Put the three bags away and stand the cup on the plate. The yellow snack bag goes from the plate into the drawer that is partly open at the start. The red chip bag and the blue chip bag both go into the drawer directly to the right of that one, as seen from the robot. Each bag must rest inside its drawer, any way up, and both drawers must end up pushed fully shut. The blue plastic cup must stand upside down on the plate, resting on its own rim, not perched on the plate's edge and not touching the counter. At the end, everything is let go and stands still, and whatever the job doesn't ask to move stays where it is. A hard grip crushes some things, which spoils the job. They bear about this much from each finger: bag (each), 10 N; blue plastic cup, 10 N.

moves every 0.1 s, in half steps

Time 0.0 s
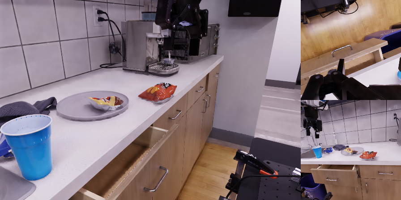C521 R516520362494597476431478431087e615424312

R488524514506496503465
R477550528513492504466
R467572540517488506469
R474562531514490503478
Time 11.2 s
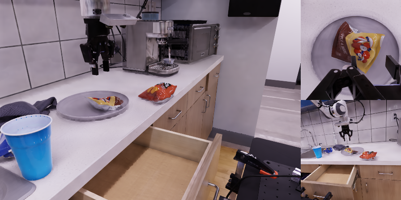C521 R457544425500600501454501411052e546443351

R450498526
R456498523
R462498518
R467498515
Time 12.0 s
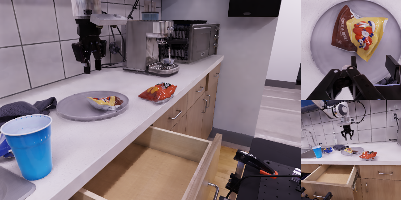C521 R450544430500600501454501411052e540450355

R481498507
R486498503
R489496500
R490496498
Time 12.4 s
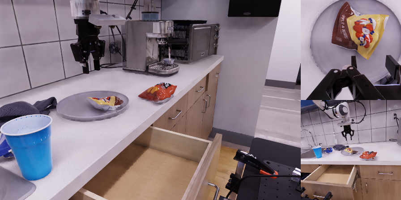C521 R449544431500600501454501411052e539452356

R493496498
R496498499
hold
hold
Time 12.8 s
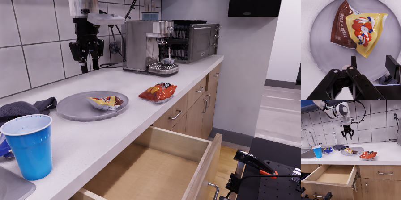C521 R448544431500600500455500411052e539452356

hold
hold
R489526508500496500516
R474552517500490500516
R463576525500484500513
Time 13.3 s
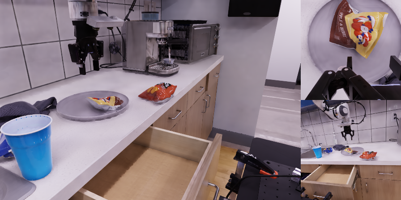C521 R447547431500600500455500411066e538455357

R467568526500482500500
R466576528501482501500
R466576528501482501500
R467574526503482503500
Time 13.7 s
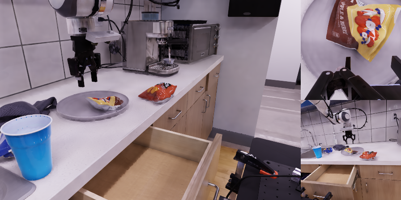C521 R444557433502600499460500408068e534463361

R470560524504486504500
R474554519504488504500
R477544517503492506500
R480538514504492507500
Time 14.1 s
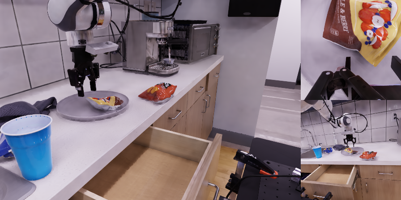C521 R442567434503600498463499407068e531470363

R483534514504494507500
R486528514506494506500
R486524511504494504500
R487520510504494504500
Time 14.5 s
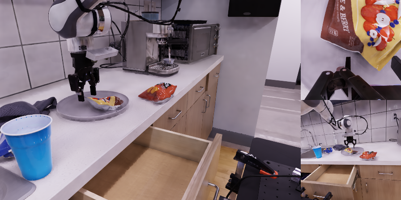C521 R442571435503600498464499407068e530472364

R487520510504494504500
R487520510506494506500
R487518510504494507500
R487512510504494507500
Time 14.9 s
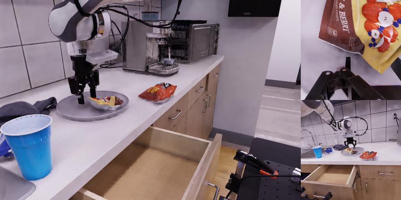C521 R441574435503600498464499407068e530474365

R489508508503494506500
R490502510504494504500
R490500510504494504500
R489500508504494504500
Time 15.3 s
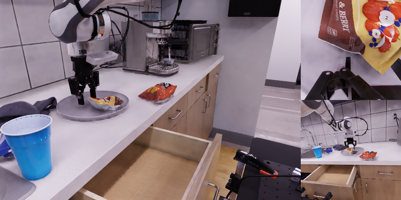C521 R441575435502600498464499407068e530474365

R490502507504494504500
R493502507504494504500
R496504504
hold
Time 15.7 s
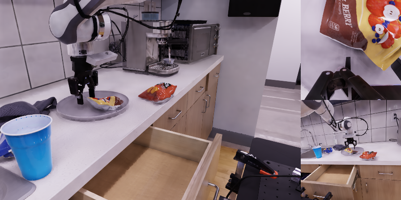C521 R440575436500600500466500406068e530475365

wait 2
R503498497
R504498496
R503498497
R503498497
R501496496
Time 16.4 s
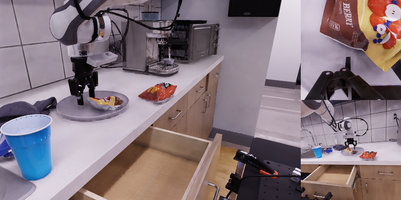C521 R440576437500600500466500406068e530475365

R501496496
R501496496
R503496497
R503494497
R501496499
hold
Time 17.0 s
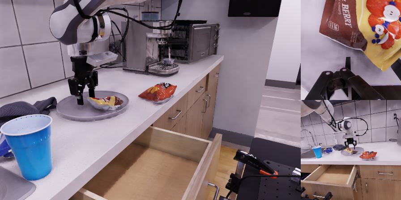C521 R440575436500600500467500406068e530474365

hold
hold
R501504501
R501508501
R500512503
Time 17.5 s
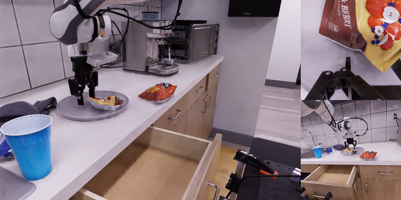C521 R440575436500600500466500406068e530474364

R499514501
R497516503
R497518503
R496520504
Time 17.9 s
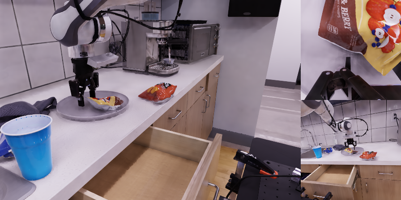C521 R441577436500600500466500406068e530474364

R496520504
R493522504
R493524504
R491526506
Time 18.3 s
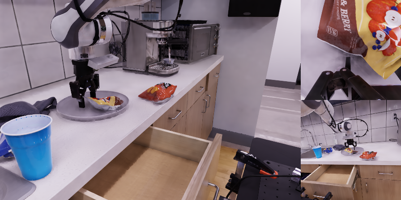C521 R441578435501600500466500406068e530474364

R491526506
R491526506
R490526507
R490522507
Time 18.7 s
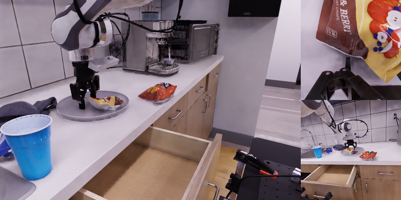C521 R441579435500600500466500406068e530475365

R490522507
R490522507
R490522507
R491522506
R500500500
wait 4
R506494497
R510490499
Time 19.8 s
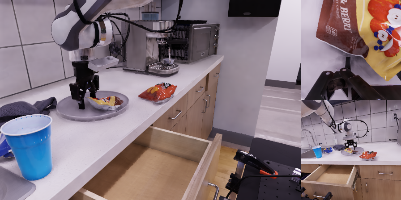C521 R441579436500600500466500406068e530475364

R523488492
R534488486499496499500
R549490473499490499500
R559490460497484497500
